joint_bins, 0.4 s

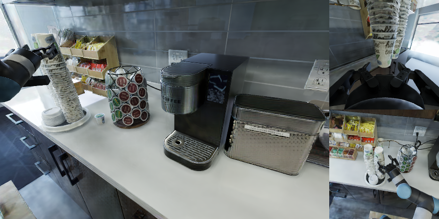R joints -198 -120 122 -31 30 25, 424 230 389, 68 69 24, -71 70 0, 85. Camera 169 -544 457, 71 52 -48, 58 -81 -3

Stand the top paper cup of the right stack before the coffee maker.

142 141 118 134 141 117 255
